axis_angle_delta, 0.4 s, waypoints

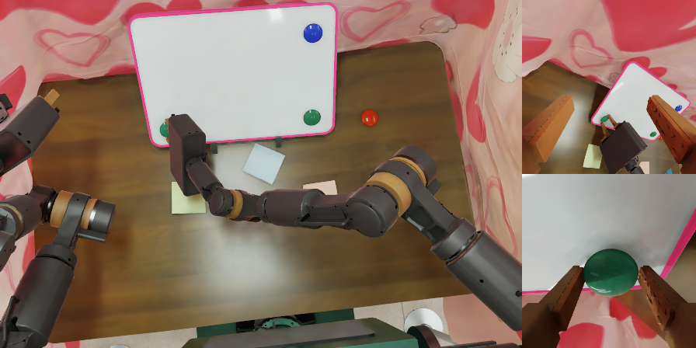R 499 190 75, 68 38 -63, -71 14 -69, 39. L 480 346 372, 73 -19 -65, 21 -84 49, 53. Camera 199 24 1132, 17 -2 -98, -11 -99 0

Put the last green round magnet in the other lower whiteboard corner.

right position: 0.1 0.0 -0.2; rotation: -0.52 -0.64 0.56 0.2; gripper: 3.5
left gripper: 5.2
